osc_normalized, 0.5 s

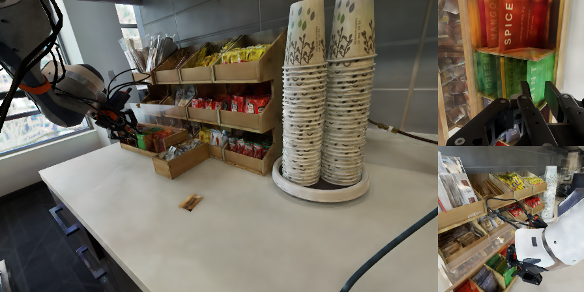R 571 292 88, 61 3 -79, -79 -3 -61, 24. Camera 208 -504 329, 66 65 -38, 66 -75 -12

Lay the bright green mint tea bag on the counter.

[0.000, 0.000, -0.003, 0.000, 0.000, 0.000, 0.44]
